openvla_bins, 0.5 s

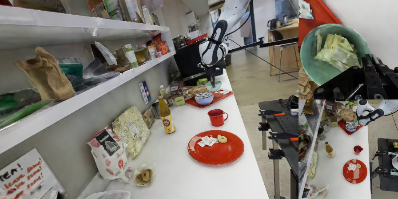R 493 -101 1108, 37 82 43, -30 55 -78, 5. Camera 537, -31 -91 -29

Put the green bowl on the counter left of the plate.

68 176 50 128 127 129 0
